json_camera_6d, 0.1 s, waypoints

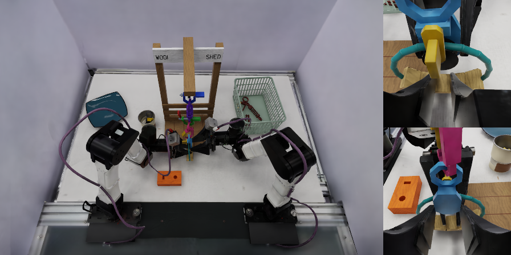R 7 70 941, -100 6 5, -3 -83 55, 33. L -10 96 989, 99 3 13, 4 87 -49, 19. Camera 956, 1 -51 -86
{"right": {"position": [0.007, 0.070, 0.941], "rotation": [-0.075, -0.548, -0.833, -0.025, -0.834, 0.551], "gripper": 0.033}, "left": {"position": [-0.010, 0.096, 0.989], "rotation": [0.122, -0.488, -0.864, 0.039, 0.872, -0.487], "gripper": 0.019}}

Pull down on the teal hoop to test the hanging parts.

{"right": {"position": [0.007, 0.071, 0.942], "rotation": [-0.079, -0.544, -0.836, -0.016, -0.837, 0.546], "gripper": 0.000}, "left": {"position": [-0.014, 0.103, 0.993], "rotation": [0.135, -0.518, -0.845, 0.046, 0.855, -0.517], "gripper": 0.020}}
